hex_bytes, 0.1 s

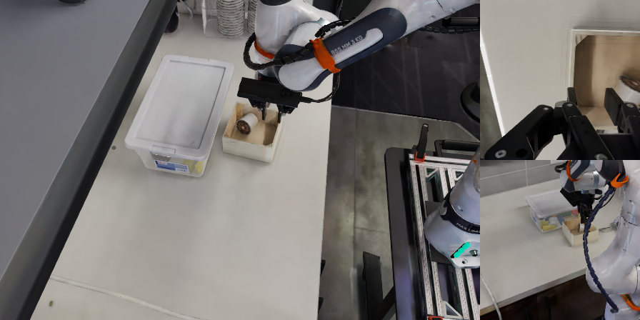R 79 862 773, 3 100 -2, -96 3 27, 34. Camera 972, 0 80 59, 100 0 0

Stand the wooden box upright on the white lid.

7FD7E080E8028088069C8
